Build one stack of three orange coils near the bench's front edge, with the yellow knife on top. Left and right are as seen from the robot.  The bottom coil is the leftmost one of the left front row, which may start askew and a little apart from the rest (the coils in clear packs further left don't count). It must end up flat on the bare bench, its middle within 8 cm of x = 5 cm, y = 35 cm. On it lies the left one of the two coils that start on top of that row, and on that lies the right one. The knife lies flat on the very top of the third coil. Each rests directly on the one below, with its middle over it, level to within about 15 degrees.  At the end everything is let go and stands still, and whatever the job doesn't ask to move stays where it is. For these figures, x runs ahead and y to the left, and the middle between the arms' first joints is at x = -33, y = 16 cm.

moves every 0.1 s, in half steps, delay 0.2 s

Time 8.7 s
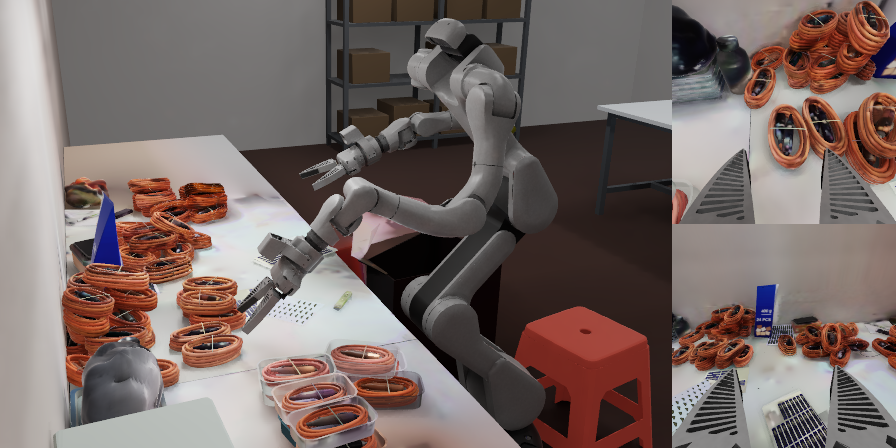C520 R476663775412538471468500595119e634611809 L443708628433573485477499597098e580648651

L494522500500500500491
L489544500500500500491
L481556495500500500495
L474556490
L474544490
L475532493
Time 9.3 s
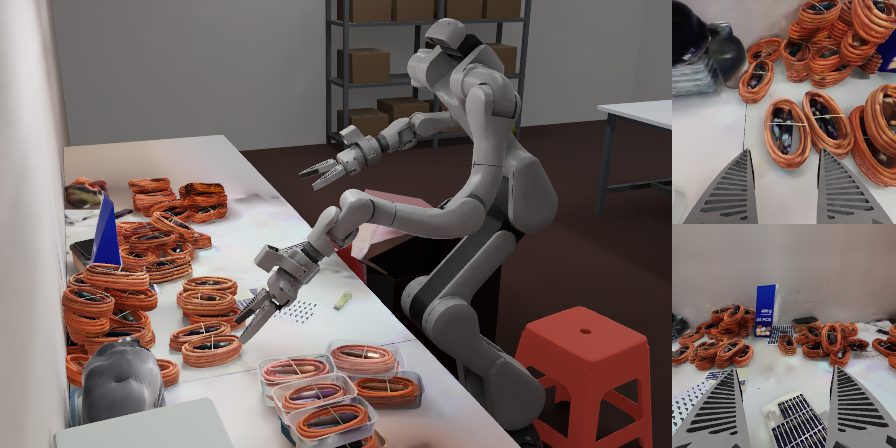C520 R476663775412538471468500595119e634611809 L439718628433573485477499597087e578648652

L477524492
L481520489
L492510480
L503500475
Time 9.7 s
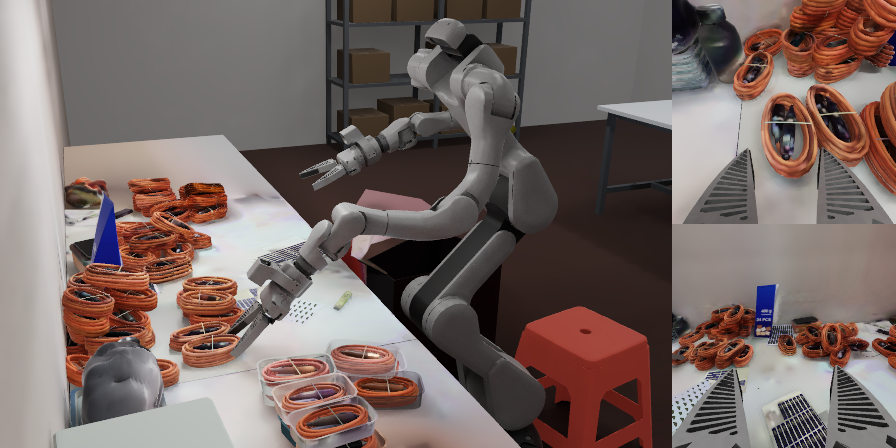C520 R476663775412538471468500595119e634611809 L435724627433573485477499597087e575647651

L509496469
L510496465
L510496467
L509496469
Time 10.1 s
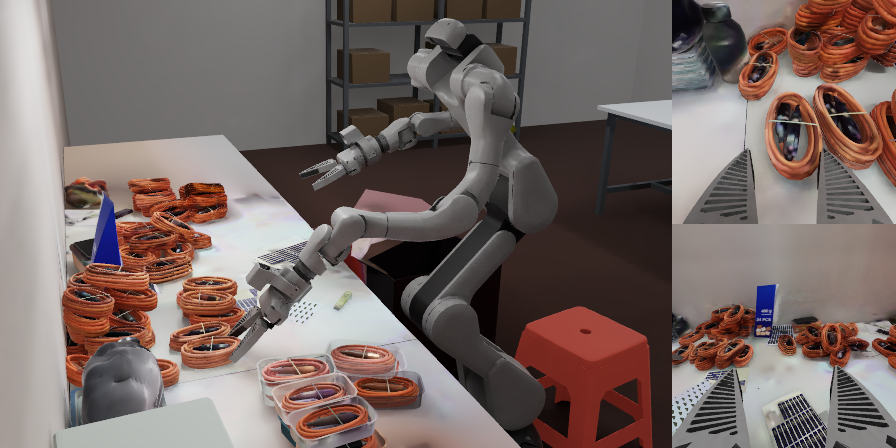C520 R476663775412538471468500595119e634611809 L437724621433573485477499597087e575645649

L500488489500510500500
L491482507500522500500
L488480509499522502500
L489480502499518502500
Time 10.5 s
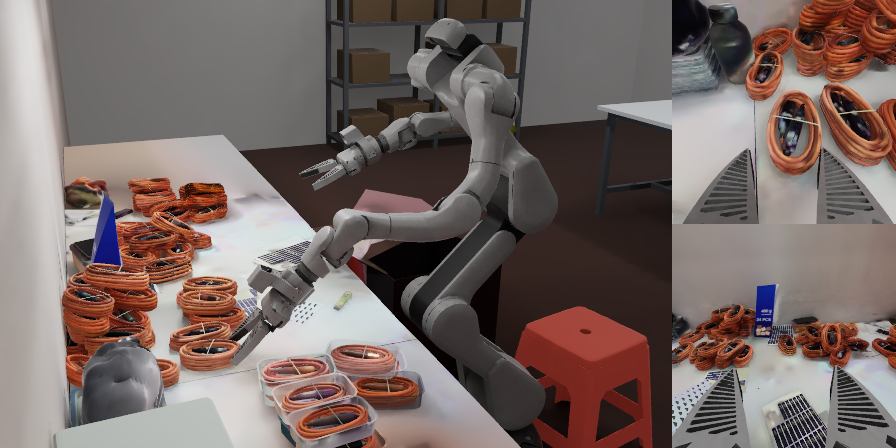C520 R476663775412538471468500595119e634611809 L436722621432573491486499599087e575642645

L493488502500510500500
L497492497
hold
hold
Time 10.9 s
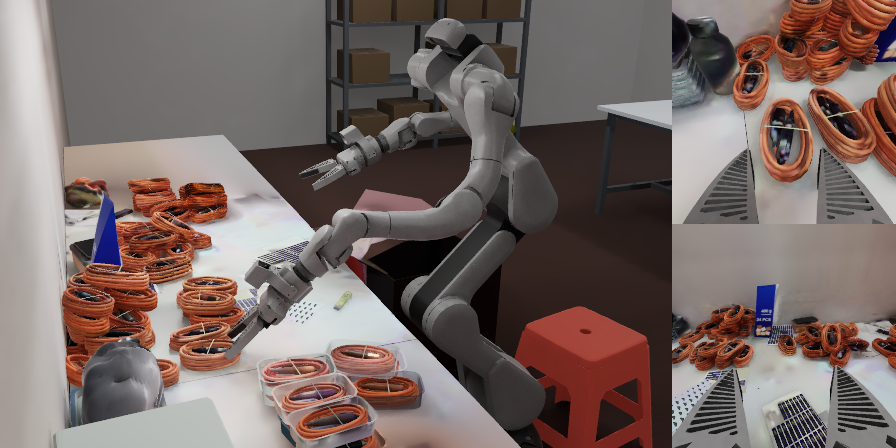C520 R476663775412538471468500595119e634611809 L435720621431572495492499600087e574639641

hold
L493504502
L487506500500498500500
L472506496
L460508494500496500500
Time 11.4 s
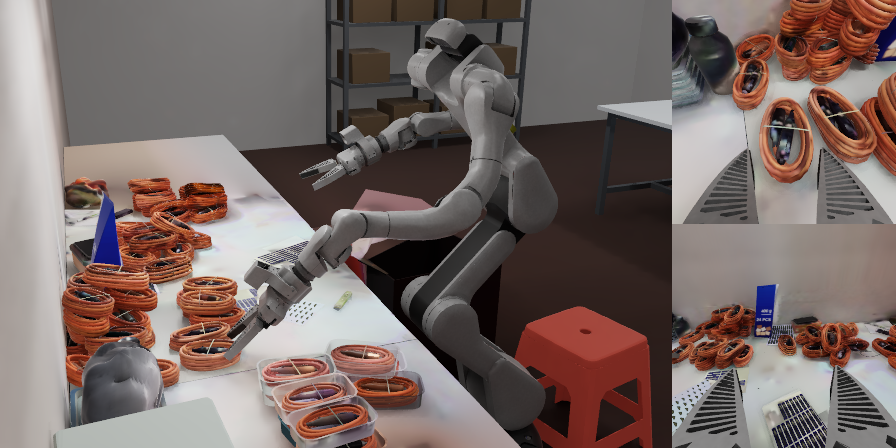C520 R476663775412538471468500595119e634611809 L434721621431573495492499600087e572639642

L452506491497494501500
L450504492497494501500
L462504495
L471500492
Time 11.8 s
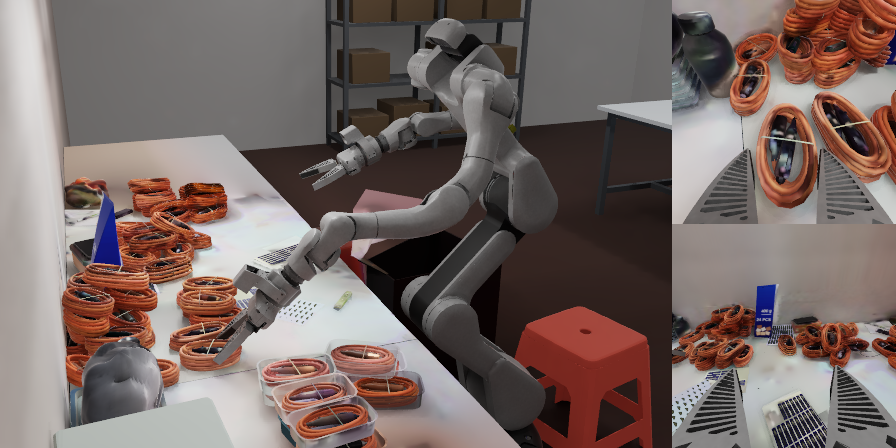C520 R476663775412538471468500595119e634611809 L427724621432573493489499599087e565637643

L485498495499498502464
L492496497499498502464
L497498497497498501478
L499498497498500499480
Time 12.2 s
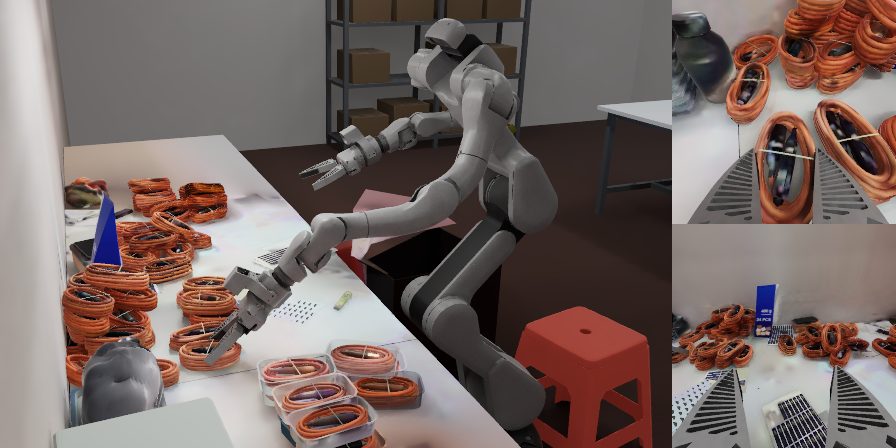C520 R476663775412538471468500595119e634611809 L423724620432573493488499599071e561635644

L499498497500500500481
L499498497500500500481
hold
hold
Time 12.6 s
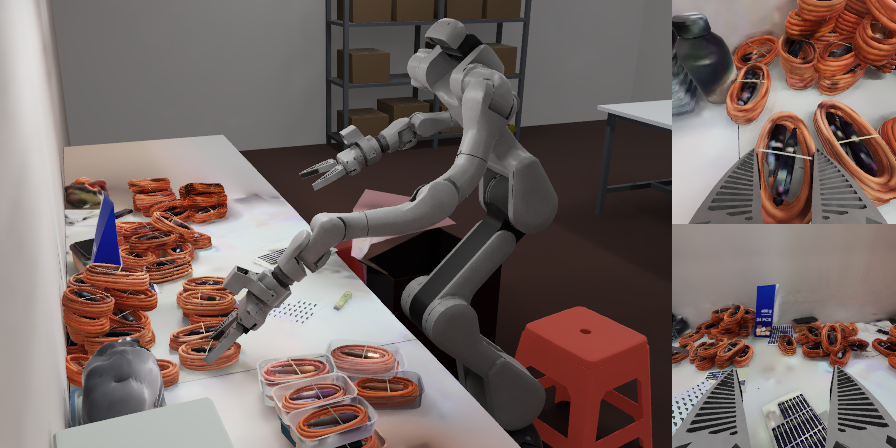C520 R476663775412538471468500595119e634611809 L423724620432573492487499599071e561635644

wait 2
L506486500
L512474502
L530452506
L543436511
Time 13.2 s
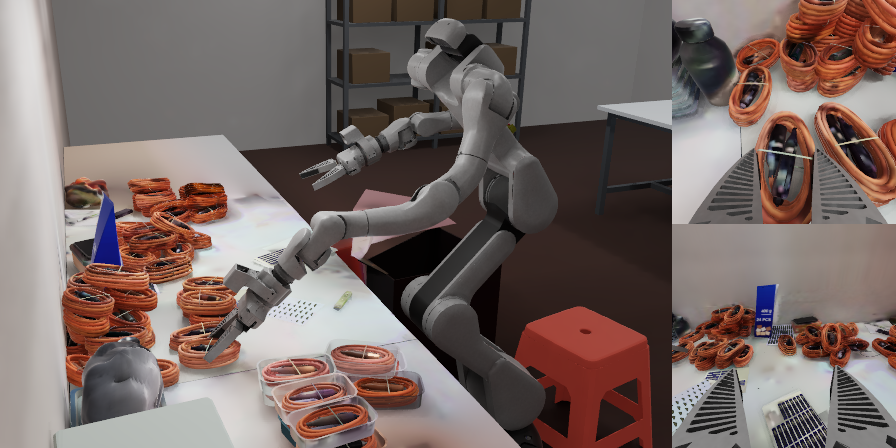C520 R476663775412538471468500595119e634611809 L424721620431572492488499599070e563636644

L568452529500504500490
L590478545501508498490
L614510562499512496490
L623522572499512497490
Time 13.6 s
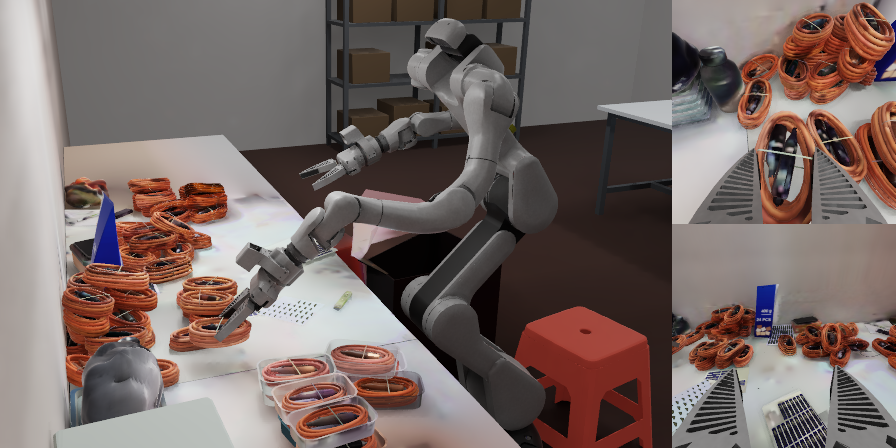C520 R476663775412538471468500595119e634611809 L435709624430572494490499599070e576640643

L629532578501514498490
L629534578501514496490
L628530580503514497490
L626526582503514497490
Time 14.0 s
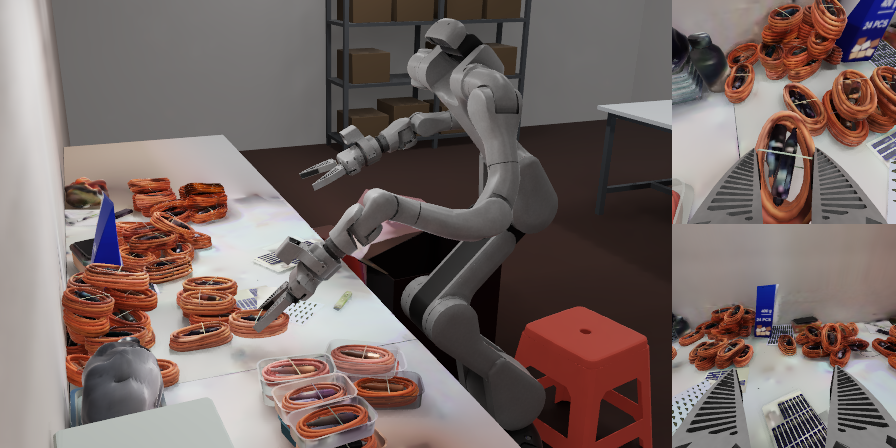C520 R476663775412538471468500595119e634611809 L457712637430572498498500600070e599645645

L628528582501514496490
L627526584501514498490
L621524582503512499490
L619524577503512497490
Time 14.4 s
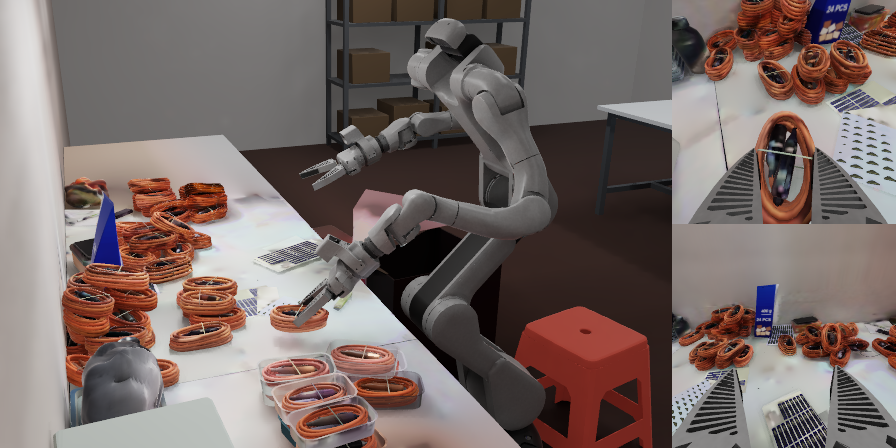C520 R476663775412538471468500595119e634611809 L481715651430572504507500600070e621643648

L588520555501510496490
L560516539501506498490
L529506519
L514504509
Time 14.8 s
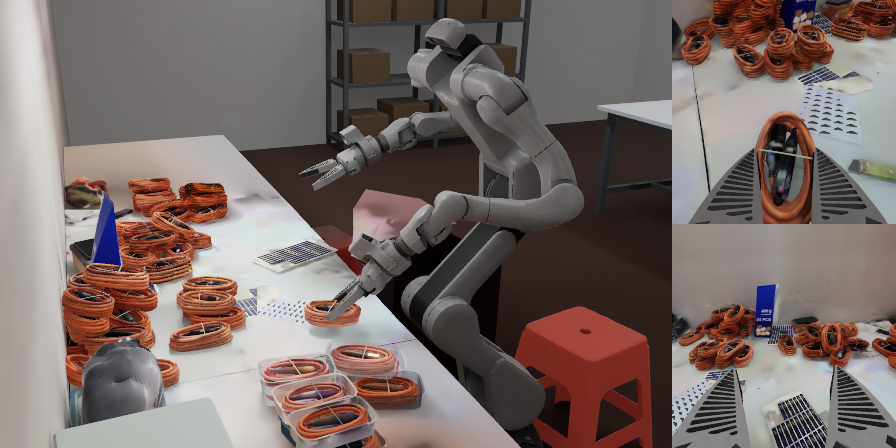C520 R476663775412538471468500595119e634611809 L498718662432572510513499599070e638638652

hold
hold
hold
L502510501
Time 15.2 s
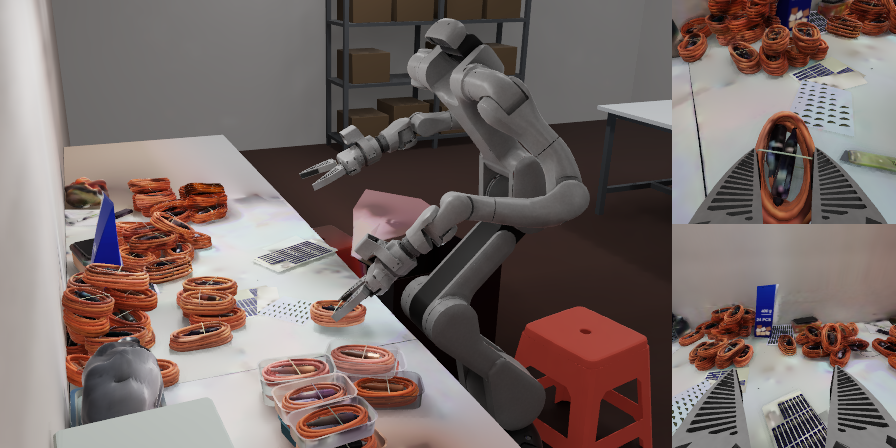C520 R476663775412538471468500595119e634611809 L499718663432572510513499599070e640637653

L504520501
L508528503
L506526502
L504518501
L502512501
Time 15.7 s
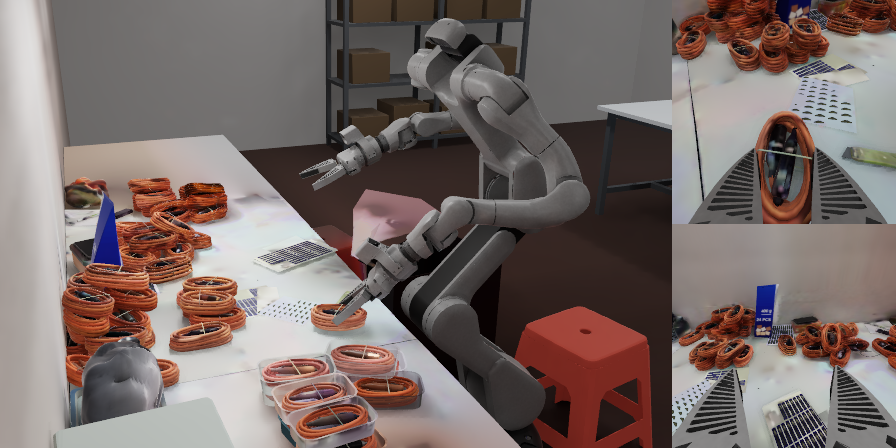C520 R476663775412538471468500595119e634611809 L500722662431572510513499599070e640637653

L501508503
L501504503
hold
hold
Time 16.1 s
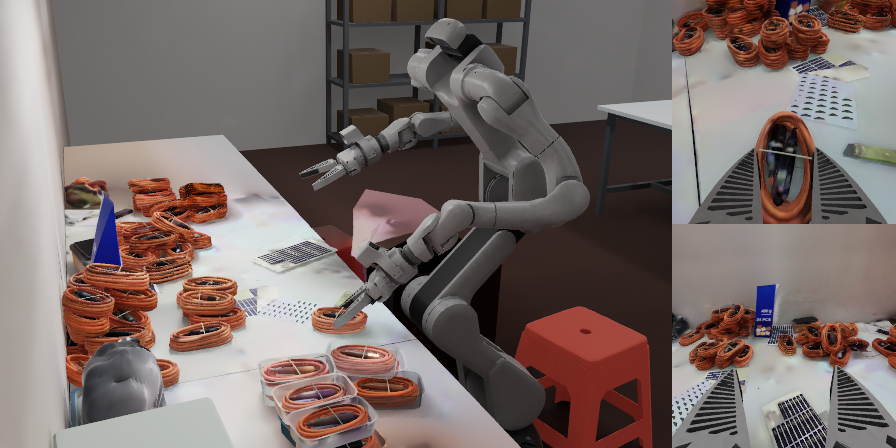C520 R476663775412538471468500595119e634611809 L500723663432572510513499599070e640637653

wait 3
L500502500500498500539
L500502500500498500539
L502500501500500500529
L502500501500500500506
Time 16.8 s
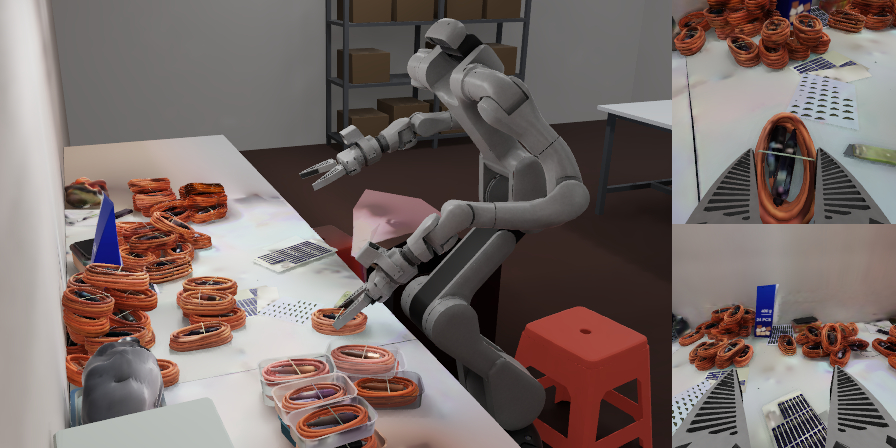C520 R476663775412538471468500595119e634611809 L500724663431572509512499599105e640637654

hold
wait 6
L500482500
L500462500
L495434502
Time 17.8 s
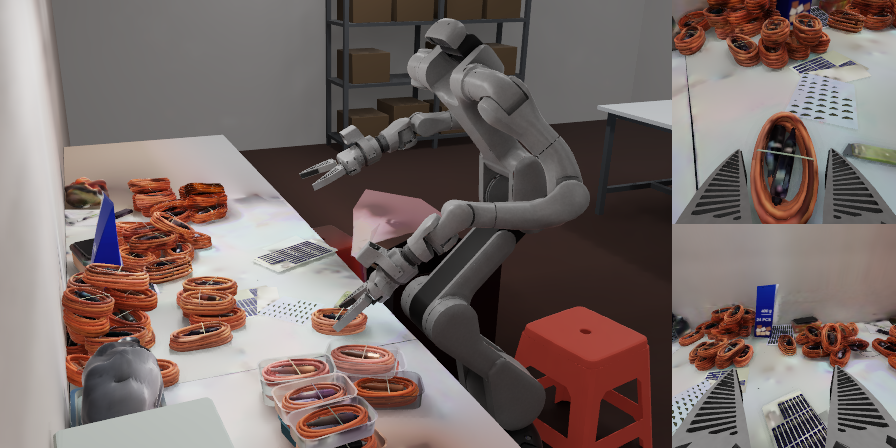C520 R476663775412538471468500595119e634611809 L500722662431572509512500599108e640637653

L487414506
L443426509
L407448511
L375460504500502500493
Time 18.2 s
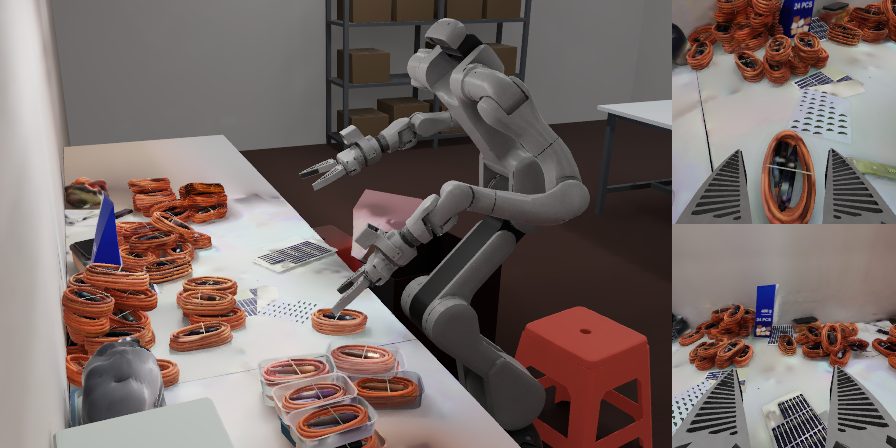C520 R476663775412538471468500595119e634611809 L494708663432573509513499599108e631640651

L360468498499502502493
L352468498499502502492
L352468498
L351466495499502502494
